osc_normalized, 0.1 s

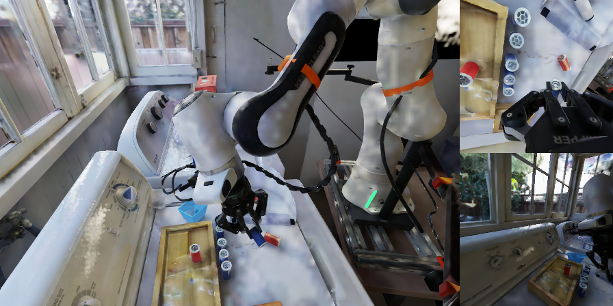R 381 313 102, -40 3 -92, -77 -55 32, 23. Camera 385 679 558, 12 -83 -54, -99 -15 0

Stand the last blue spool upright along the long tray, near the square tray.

[0.001, 0.043, 0.001, -0.073, -0.043, 0.074, 1.00]
